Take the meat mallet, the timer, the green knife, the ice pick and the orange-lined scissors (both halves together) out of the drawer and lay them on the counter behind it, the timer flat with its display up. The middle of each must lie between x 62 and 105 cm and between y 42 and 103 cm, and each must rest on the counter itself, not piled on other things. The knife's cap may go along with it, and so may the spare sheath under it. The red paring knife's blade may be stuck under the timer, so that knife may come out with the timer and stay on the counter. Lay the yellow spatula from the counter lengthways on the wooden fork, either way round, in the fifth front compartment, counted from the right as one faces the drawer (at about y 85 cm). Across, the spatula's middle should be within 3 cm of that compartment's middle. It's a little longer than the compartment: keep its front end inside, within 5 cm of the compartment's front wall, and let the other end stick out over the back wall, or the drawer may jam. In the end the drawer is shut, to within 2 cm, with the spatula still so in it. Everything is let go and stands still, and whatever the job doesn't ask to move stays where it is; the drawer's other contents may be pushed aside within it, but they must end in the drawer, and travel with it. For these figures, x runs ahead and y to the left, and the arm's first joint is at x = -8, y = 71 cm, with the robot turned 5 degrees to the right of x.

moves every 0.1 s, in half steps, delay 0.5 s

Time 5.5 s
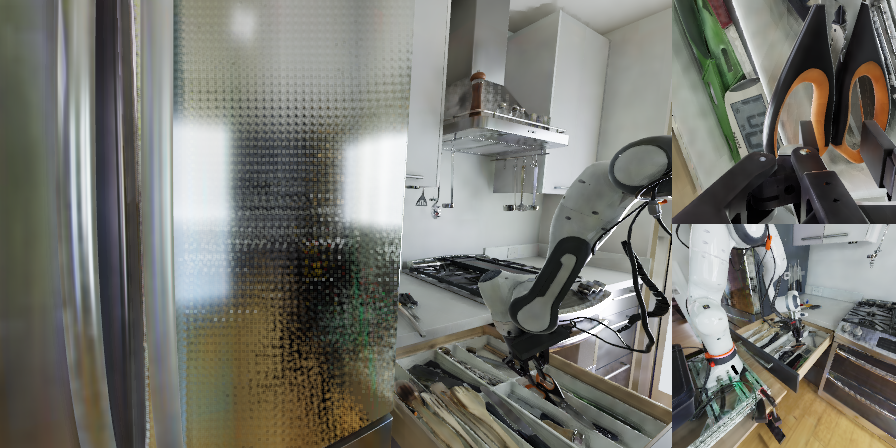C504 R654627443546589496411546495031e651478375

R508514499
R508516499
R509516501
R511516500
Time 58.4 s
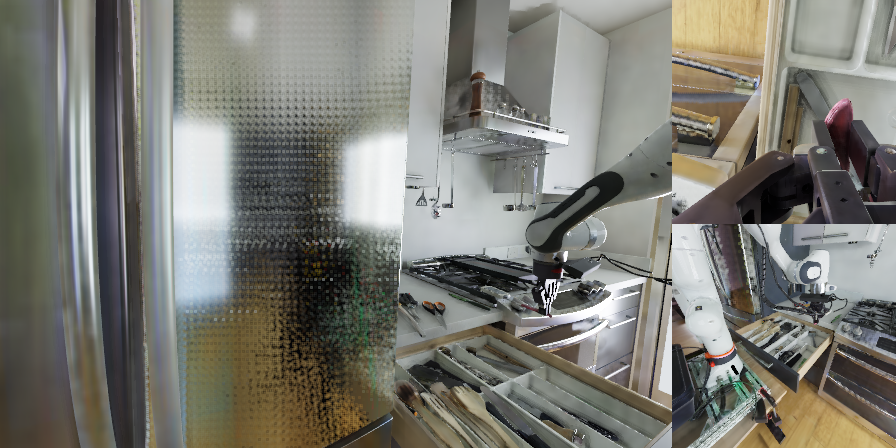C504 R667582463508600506416510447017e664464352

R456514581495504498490
R452514589495504498490
R459514573495504498490
R456516577495504498490
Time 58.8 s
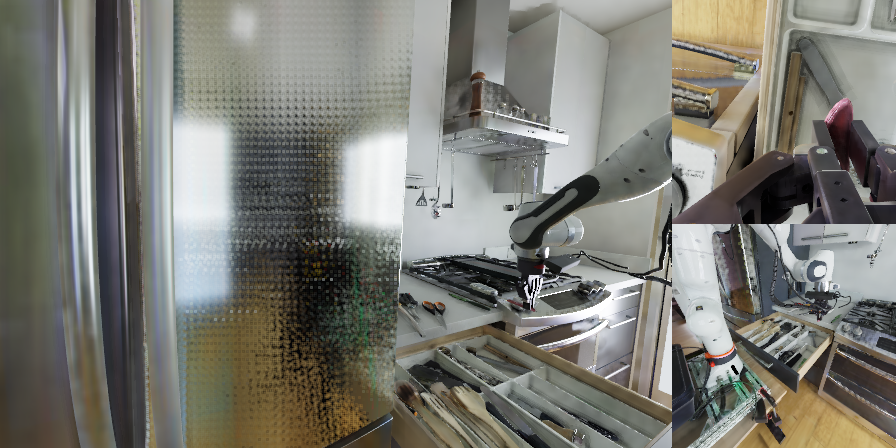C504 R662582473508600505416509447017e663468361

R456518581492504497490
R450518590492504497490
R458518576495504498490
R456528577495504498490
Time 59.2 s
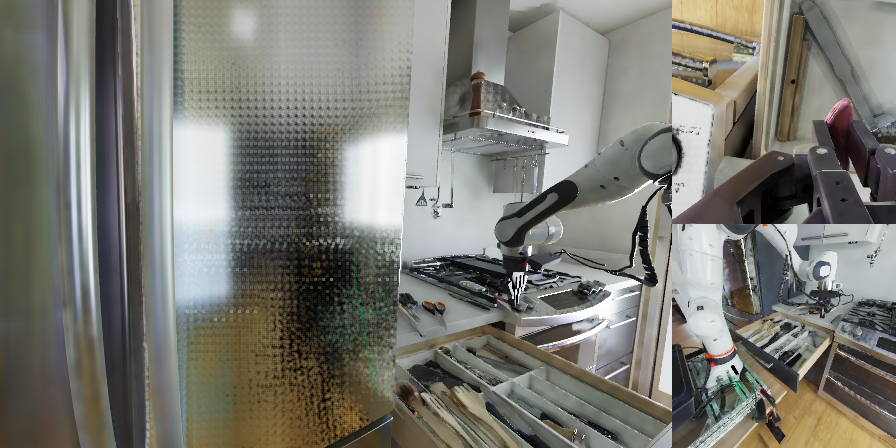C504 R656583484508600504416509447017e661473370

R459536573494504496490
R459536569494504496490
R466544559497504497490
R473548546497504497490
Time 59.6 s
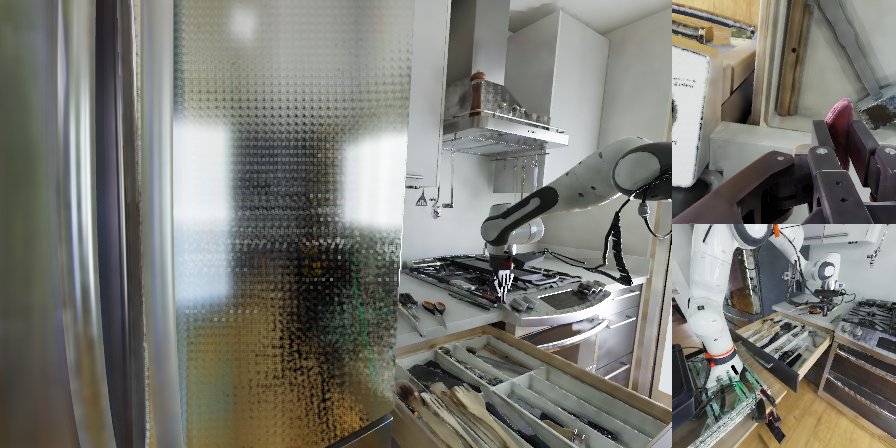C504 R650585495508600502416508447017e659481380

R479548533497504497490
R485534521497504497490
R486528512
R488522507
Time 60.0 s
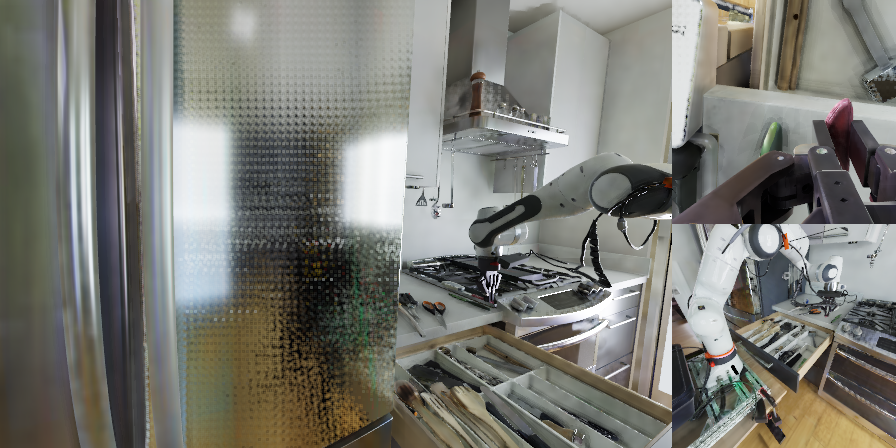C504 R645589504508600501416507447017e657489388

R488520503
R490522502
R488522503
R489524505
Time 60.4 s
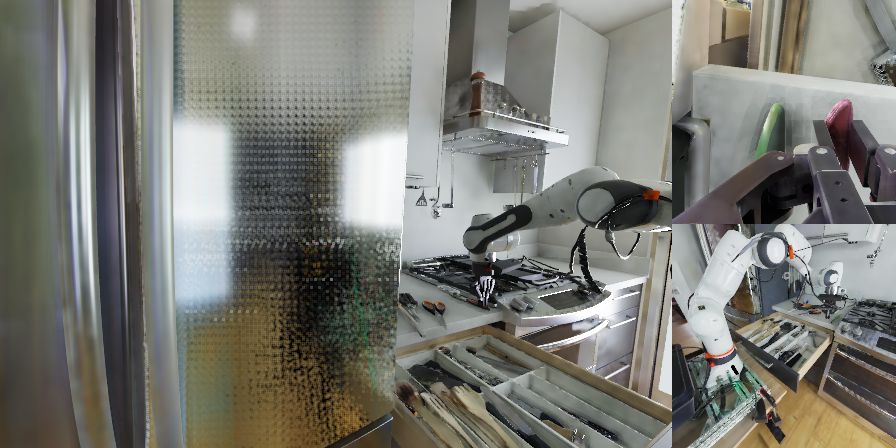C504 R644596508508600500415507447017e656495393

R489522505
R490516506
R488512507
R489508509
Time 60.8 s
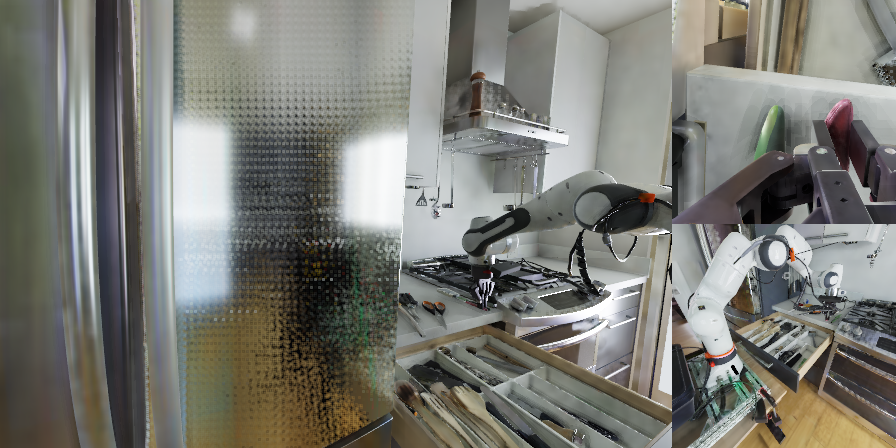C504 R644598508508600499415507447017e656497394

R489506509
R489506509
R489506509
R490506506
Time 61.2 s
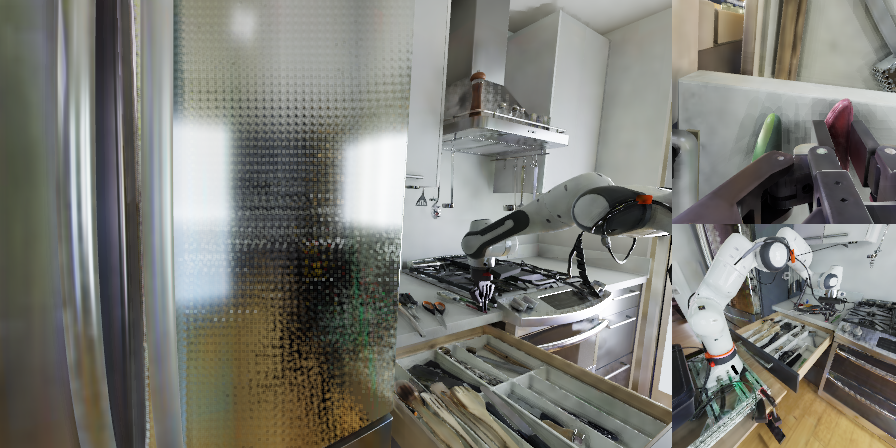C504 R644600507508600498415506447017e655497395

R496506506
R502502504
R508500503
R509498501
R506498500
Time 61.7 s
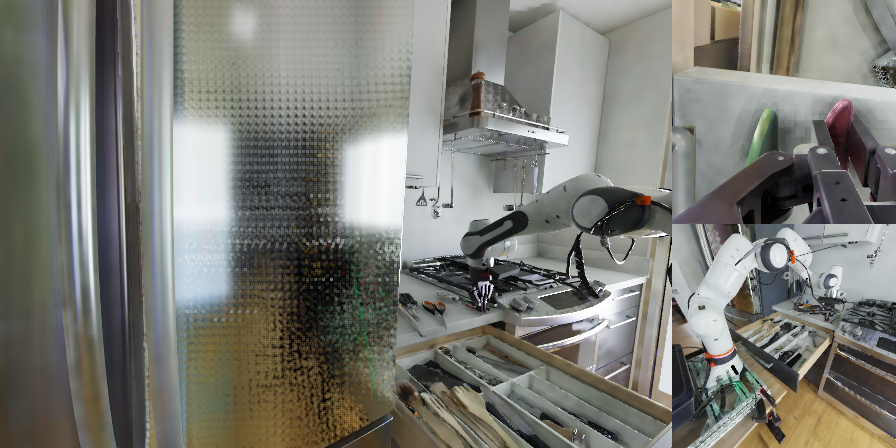C504 R642600508508600499415506448017e655498395

hold
hold
hold
hold
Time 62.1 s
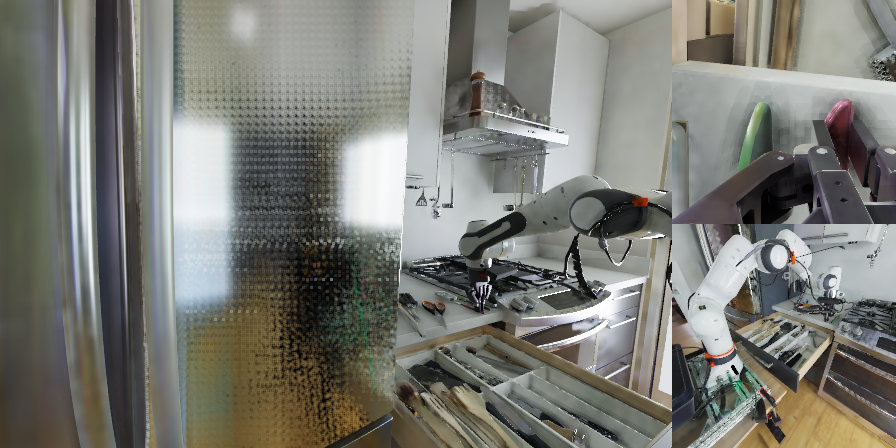C504 R642601508509600499415507449017e654499395

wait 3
R502500499499500498514
R502500499499500498509
R502500499499500498509
hold
hold
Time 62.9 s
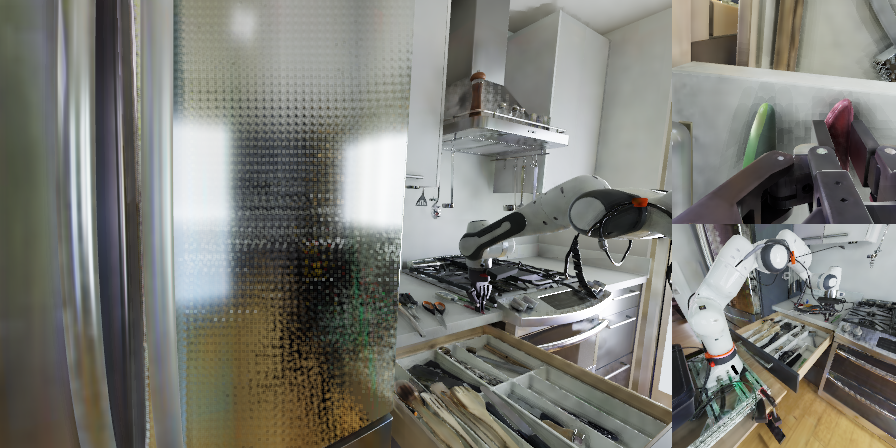C504 R642601508509600499415507449017e654499395

hold
hold
hold
hold
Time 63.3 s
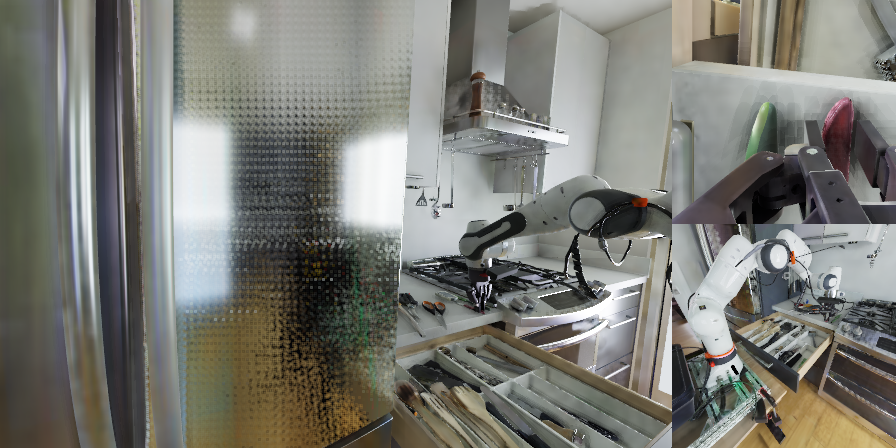C504 R642601509509600500415508448026e654498395

hold
R498464496
R498430496
R503412477502494506511
R509406453506486510511
R519438421509476516507
R526472394510470524500
R520496397510472524500
R519514388511470526500
R516520385513466527500
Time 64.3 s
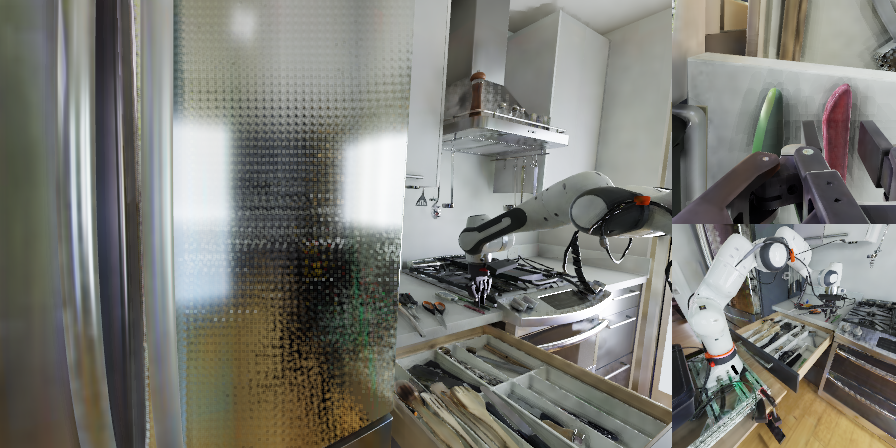C504 R642594510510600501415509448033e655496394

R507514402512472523500
R509524406514470523500
R508534410514466524500
R503526429513472521500
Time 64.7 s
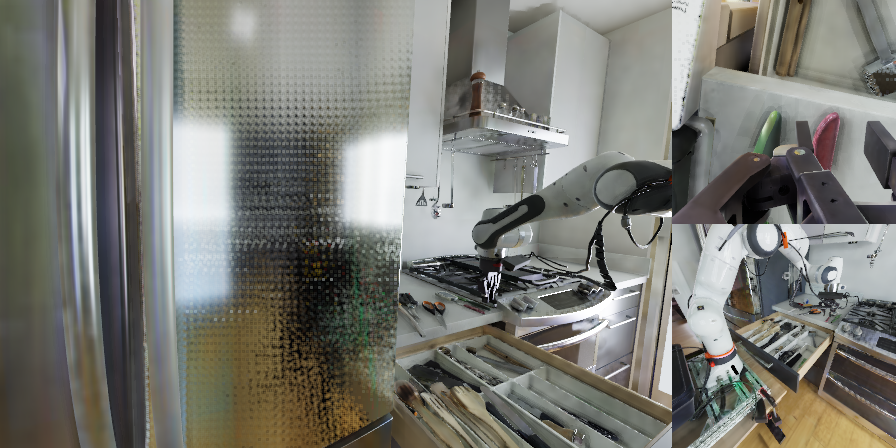C504 R646589502503600506421506439036e659485385

R504544442511474515500
R500556457512472513500
R493564466512470513500
R489578479512470513500
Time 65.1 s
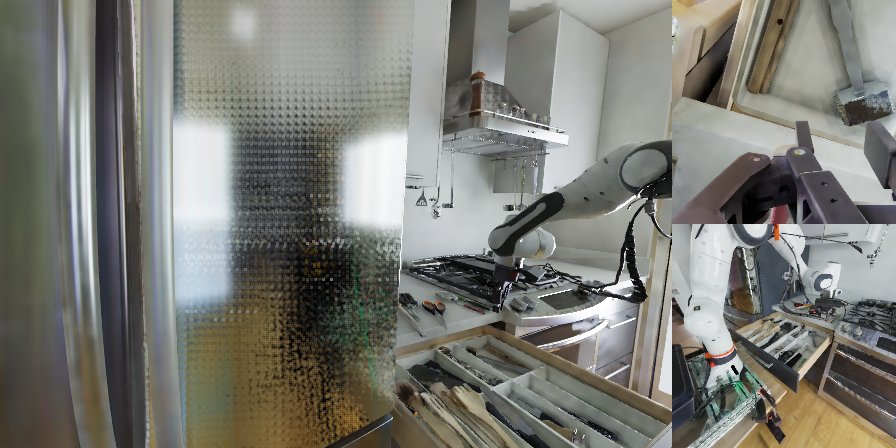C504 R649594491491599510430501429036e663478377

R489588489511470511500
R488592498509472511500
R485588506508480510500
R485576511508486510500
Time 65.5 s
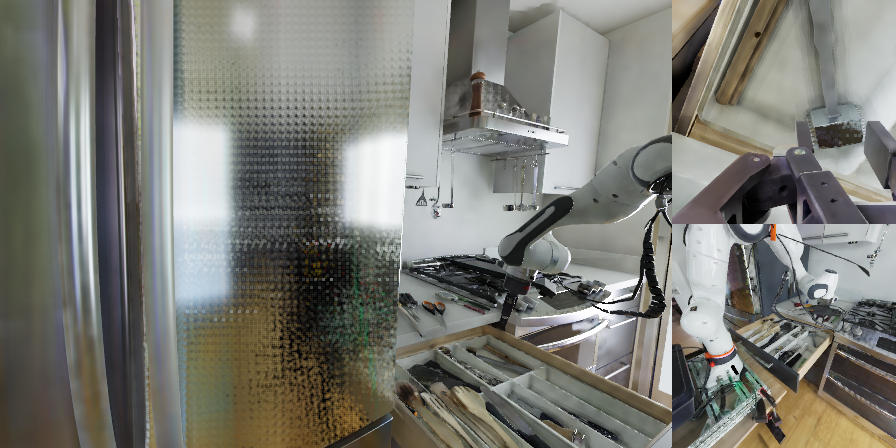C504 R650602483483598511440498420036e666476376

R483560516508492508500
R484542519508494508500
R487532521507496506500
R489524520507498506500
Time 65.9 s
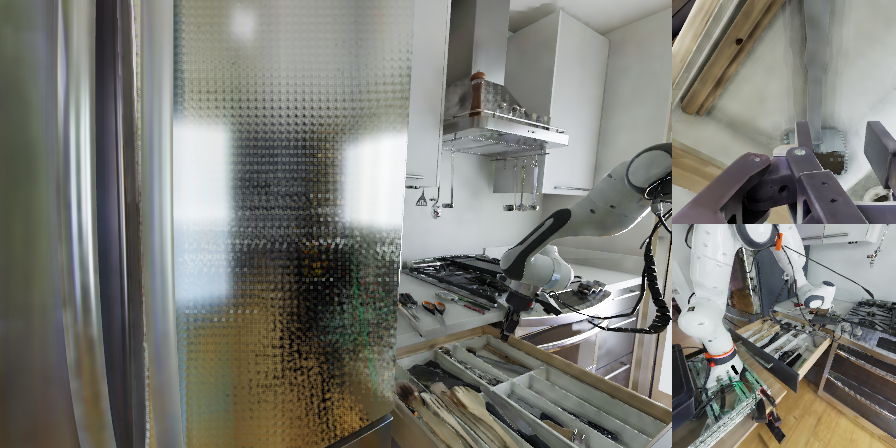C504 R649615480478597510452498412036e669480380

R488520518507498506500
R490518517507500506500
R489516515507500506500
R489516515506500504500
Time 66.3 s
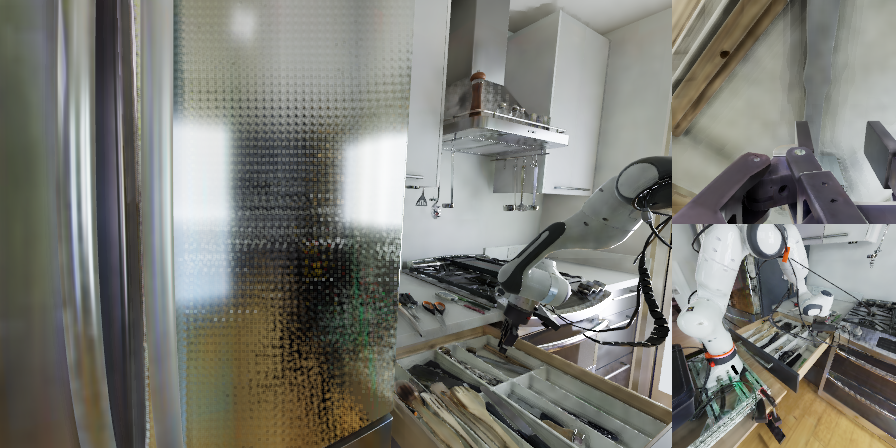C504 R647626480476597510457498410036e670486386

R489516515506500504500
R491512515506500504500
R493506514506498504500
R493502514506498504500
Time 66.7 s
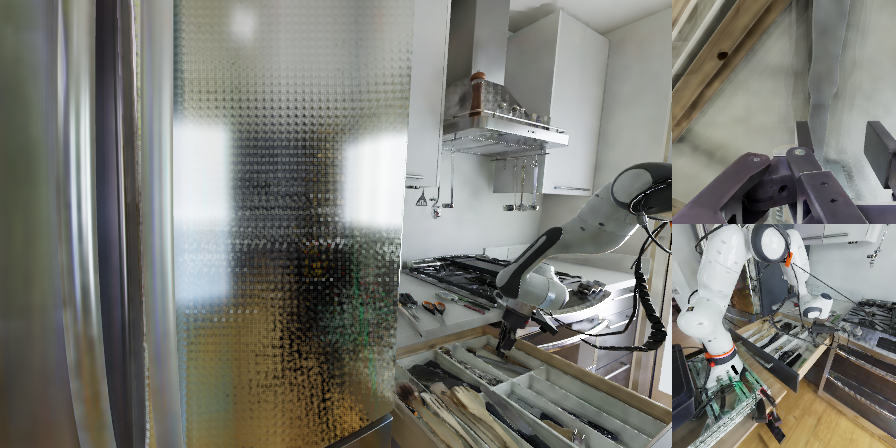C504 R646629480475596510457498410036e671488388

R493498514506498504500
R494496511506500504500
R494496511506500504500
R495496509
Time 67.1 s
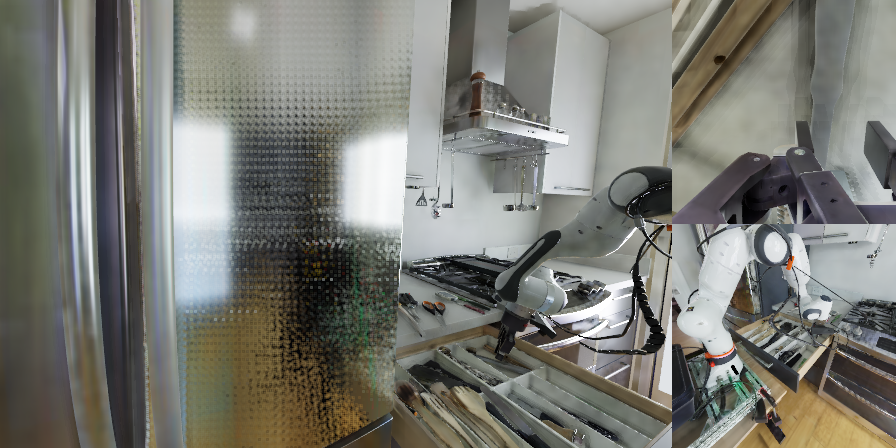C504 R646631481475596510456498410036e671490390

R498498505
hold
hold
hold
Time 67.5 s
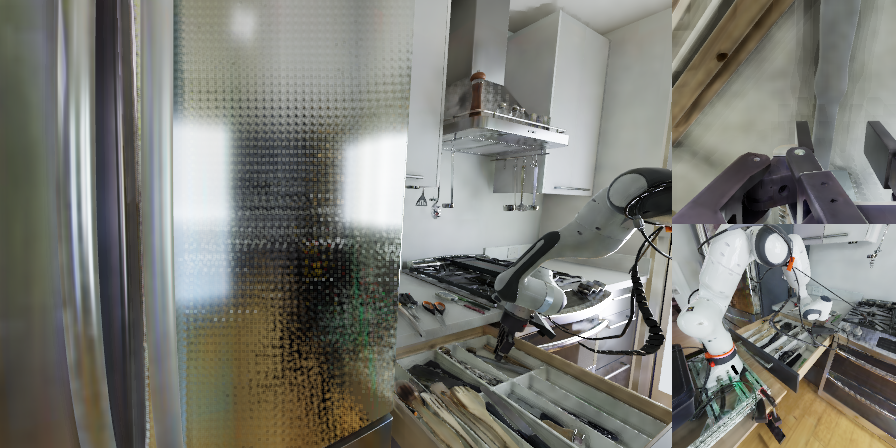C504 R645631482475596511457499410036e671490390

hold
hold
hold
hold
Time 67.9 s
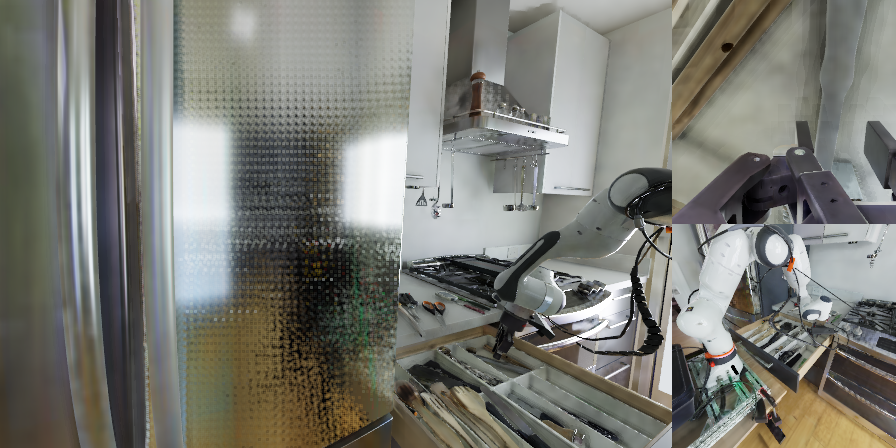C504 R645631482473596512457500410036e671491390

hold
R498510501497504499500
R496520502498508501500
R493532503498508501500
R490542506497506499500
R486544508
R483542511
R489530511
R496518510
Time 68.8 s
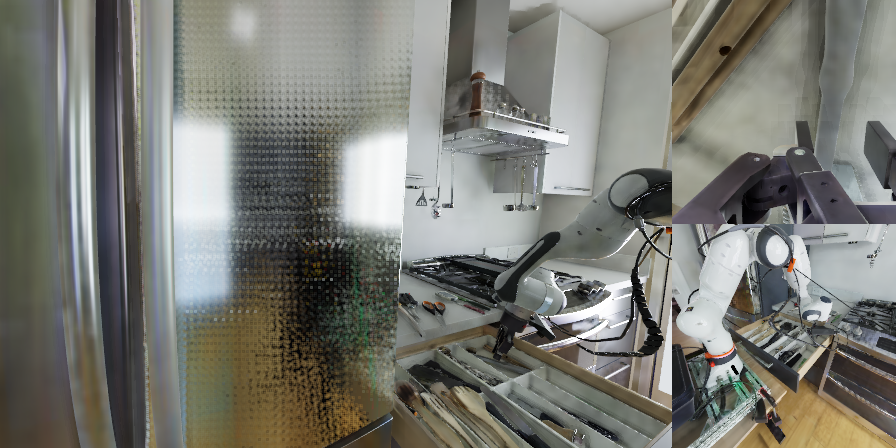C504 R645632482473595512456499410036e672491391

R499508509
R503502507
R502500506499504498464
R503502503499502498464
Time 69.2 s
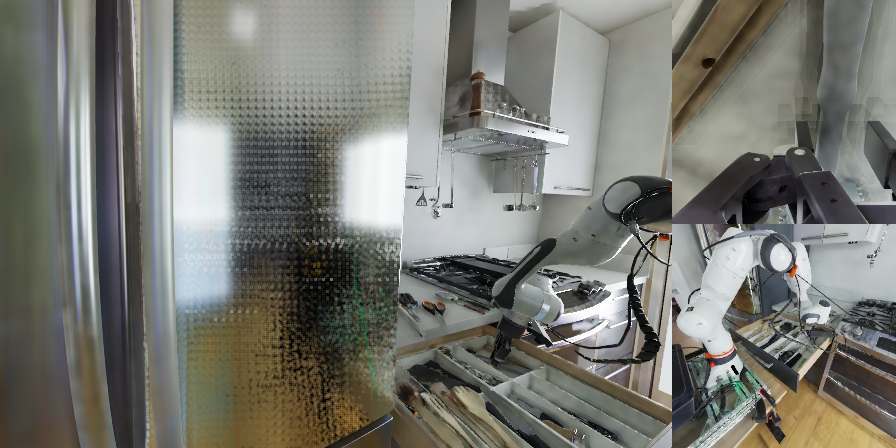C504 R642639482472595512455498411036e672495394

R504502500499500498468
R504504498499500498478
R504504498499500498486
R504502498499500498486
